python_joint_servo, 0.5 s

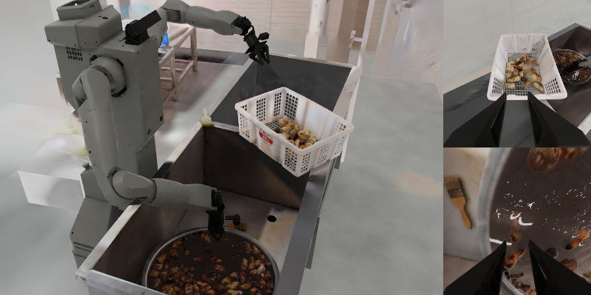R joints -49 -44 92 86 -107 -43 -40, 495 -179 -251, 7 3 -100, 31 -95 -1, 39. L joints 68 104 -66 -116 80 35 24, 511 447 313, 66 -43 -61, -55 -84 -1, 39. Camera 968 -1457 1149, -28 78 -56, 94 34 0
right.servo_j([-0.854, -0.761, 1.606, 1.505, -1.866, -0.742, -0.693])
right.gripper.move(0.039)
left.servo_j([1.185, 1.817, -1.152, -2.029, 1.404, 0.608, 0.426])
left.gripper.move(0.039)

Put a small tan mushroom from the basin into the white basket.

right.servo_j([-0.851, -0.708, 1.616, 1.417, -1.911, -0.768, -0.696])
left.gripper.move(0.040)
